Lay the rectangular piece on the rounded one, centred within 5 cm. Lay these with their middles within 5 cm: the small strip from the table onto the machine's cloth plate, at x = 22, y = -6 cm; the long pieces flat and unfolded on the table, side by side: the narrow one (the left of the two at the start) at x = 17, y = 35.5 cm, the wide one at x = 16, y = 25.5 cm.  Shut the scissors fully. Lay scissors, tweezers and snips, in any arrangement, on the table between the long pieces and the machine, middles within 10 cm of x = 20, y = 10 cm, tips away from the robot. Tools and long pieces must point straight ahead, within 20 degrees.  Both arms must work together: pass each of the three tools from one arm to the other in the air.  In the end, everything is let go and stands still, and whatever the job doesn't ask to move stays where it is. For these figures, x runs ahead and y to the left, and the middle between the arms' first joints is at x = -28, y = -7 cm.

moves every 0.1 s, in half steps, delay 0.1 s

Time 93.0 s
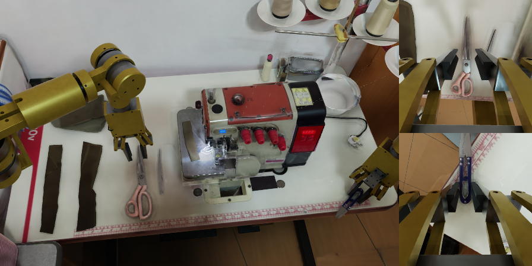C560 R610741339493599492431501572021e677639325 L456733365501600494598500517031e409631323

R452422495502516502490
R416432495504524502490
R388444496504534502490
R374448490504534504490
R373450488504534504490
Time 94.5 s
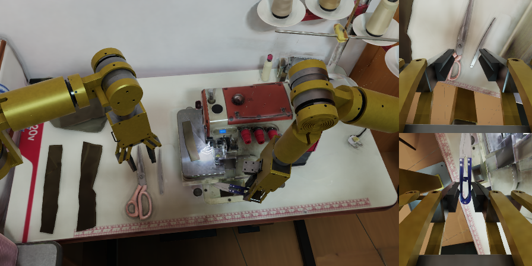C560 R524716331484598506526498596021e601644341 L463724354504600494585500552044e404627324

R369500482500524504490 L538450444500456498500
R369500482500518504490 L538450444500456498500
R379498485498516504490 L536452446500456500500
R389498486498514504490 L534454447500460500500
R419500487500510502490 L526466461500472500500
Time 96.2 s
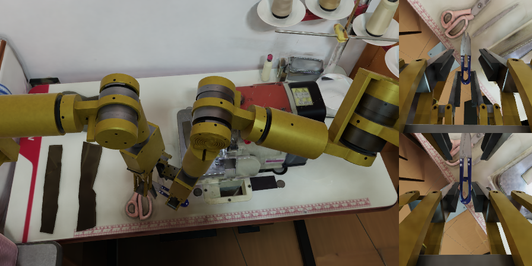C560 R486716328481598509548501588021e569640326 L475715335507600497548500588044e403621324

L500516498498500500460
L498506498498500500460
L500500500500500500469
L500500500500502500482
L500500500500502500482
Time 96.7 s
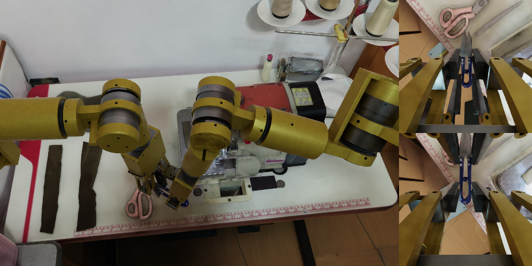C560 R486716328481598509548501588021e569640326 L475717334507600496548500587019e403623324

L500500500500500500482
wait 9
R500500500500500500518
R502500500500500500518
R500500500500500500516
hold
hold
hold
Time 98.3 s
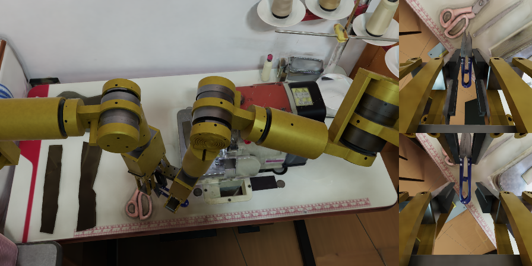C560 R486716328481598509547501588036e570639327 L475717334507600496549500587019e402624324

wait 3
R515478496 L485508512500512500490
R529458491 L469516525500524500490
R558460500494516495500 L449526541500536500490
R584470507491532491500 L438532552500546500490
R595474513489536489500 L429534557500548500490
R599478515489536489500 L429536557500550500490
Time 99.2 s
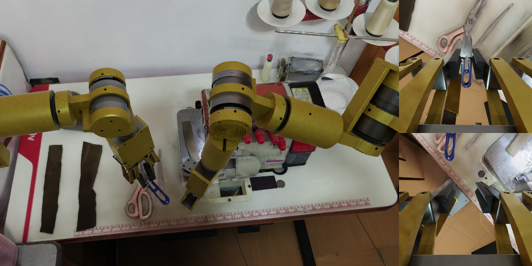C560 R503708327489599506563503578036e576638331 L462723345505600494579499561019e397627323

R601480515489538489500 L427536556500550500490
R601482515489538489500 L427536556500548502490
R599482513489536489500 L434536553500546502490
R599482513489536489500 L442534548500546500490
R573486512491526491500 L458532534500530500490
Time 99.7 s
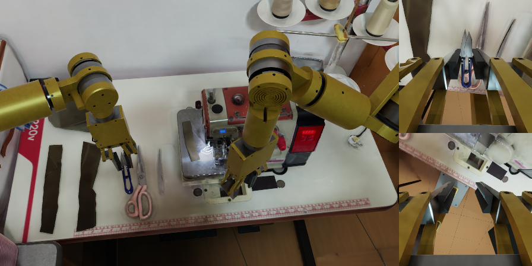C560 R529702329501600497586501551036e586638338 L446732360502600493599499516019e393631323

R549490509494518495500 L471530523500516500490
R524496505498510498500 L484534516500508500490
R506500503 L491538513
L495536508
Re508488505 L497534506
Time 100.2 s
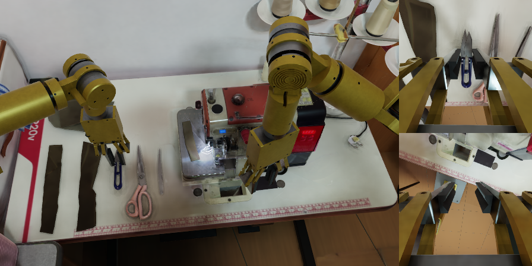C560 R536701331503600495590500544036e591639340 L441741364502600493600499510019e394635322

Re508488505 L500520502500500502516
R502498504 L502508500500500500516
R500500500 L502500500500500500514
hold
hold
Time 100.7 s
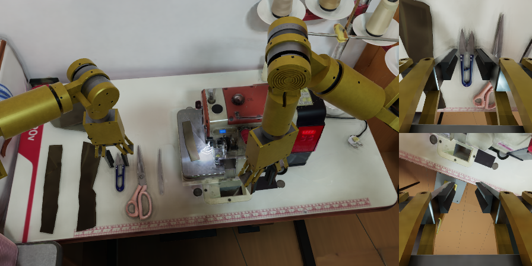C560 R535701330503600495590500544036e592638341 L441744365501600493600499510033e396637322

hold
hold
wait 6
L500476500
L500450500
L496430496
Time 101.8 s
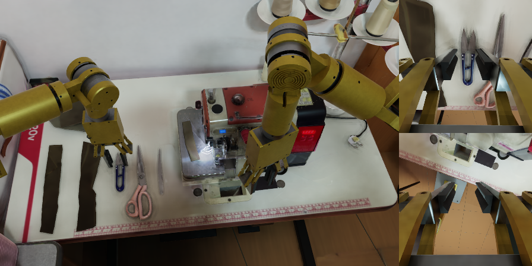C560 R535701330503600495590500544036e592637341 L441739364501600493599500510033e393634322

L489422491502502498500
L470420477510510499500
L456422463516516500500
L447426456516518500500
L447430454514516500500
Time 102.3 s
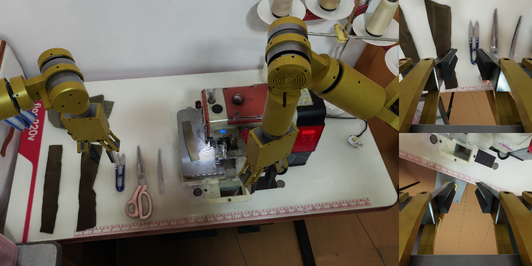C560 R535701330503600495590500544036e592637341 L434720356501600501600499500033e378626320

L460448465510512499500
L472464479508508499500
L485482490
L494494497
hold
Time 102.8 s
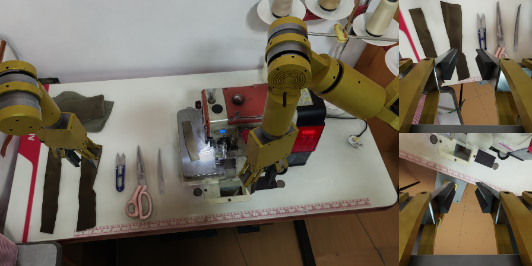C560 R535701330503600495590500544036e592637341 L428712350501600507600499493033e366623316

hold
hold
hold
hold
hold
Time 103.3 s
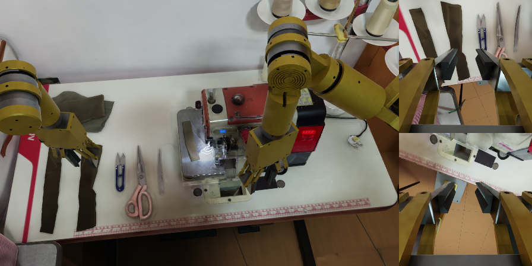C560 R535701330502600495590500544036e592637341 L428712350501600507600499493033e366623316

hold
hold
hold
hold
hold
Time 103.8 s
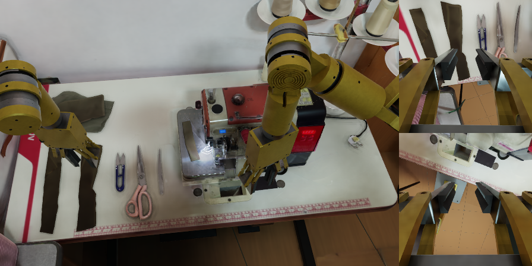C560 R535701330502600495590500544036e592637341 L428712350501600507600499493033e366623316

hold
hold
hold
hold
hold
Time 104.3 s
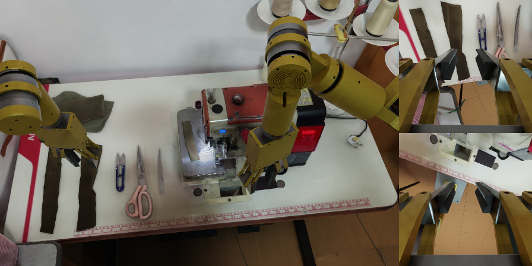C560 R535701330502600495590500544036e592637341 L428712350501600507600499493033e366623316

done
